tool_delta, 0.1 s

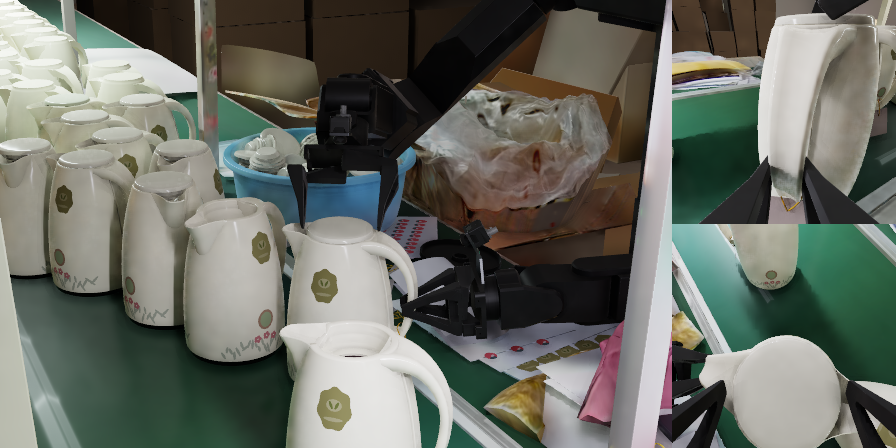R 6 441 1185, -6 77 -64, -100 0 10, 94. L 95 545 1151, -100 9 -2, -2 0 100, 21. Camera 664, 0 35 94, 100 0 0

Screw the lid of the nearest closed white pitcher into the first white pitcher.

R501500499500500500493 L500500500500500500479
